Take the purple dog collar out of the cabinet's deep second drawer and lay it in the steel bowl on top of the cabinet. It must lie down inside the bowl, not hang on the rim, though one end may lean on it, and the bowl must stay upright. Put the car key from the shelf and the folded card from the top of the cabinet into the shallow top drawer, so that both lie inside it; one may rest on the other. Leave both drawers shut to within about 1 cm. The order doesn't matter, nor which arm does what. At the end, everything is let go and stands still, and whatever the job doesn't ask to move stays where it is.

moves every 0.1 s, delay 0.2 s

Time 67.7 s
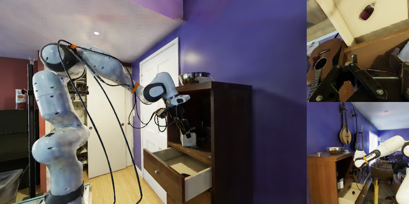C501 R543543408543590501487505599063e402463382

R487402498486491482500
R488403498486490482500
R489403498486490483500
R492403498486490483500
R494403499486491483500
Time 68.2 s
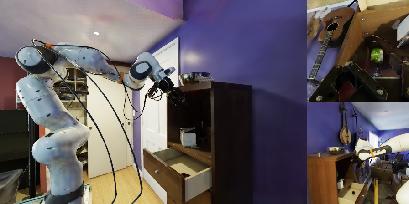C501 R540508408563577494479525595063e384466382

R506411504487492485500
R516418509488492487500
R533438515491494491500
R546454519494496494500
R551473519497498498500
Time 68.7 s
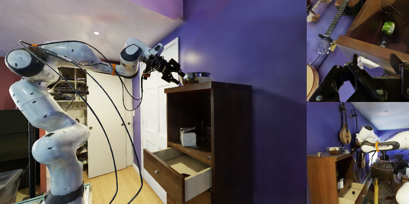C501 R539471410581558490477547585063e379468382

R551484517
R540491511
R528494506
R517495503
R510495502
